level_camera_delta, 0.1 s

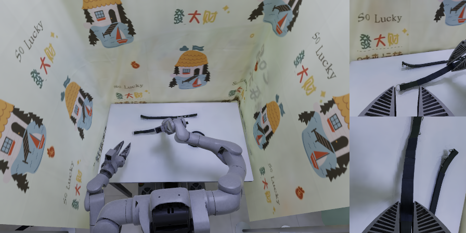R -89 1207 624, -27 88 40, -31 -47 83, 20. L -310 1121 467, 23 44 87, 97 -1 -26, 38. Camera 1272, -1 86 51, 100 1 0

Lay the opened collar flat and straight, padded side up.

R511500530485505500496 L500500500500500500502
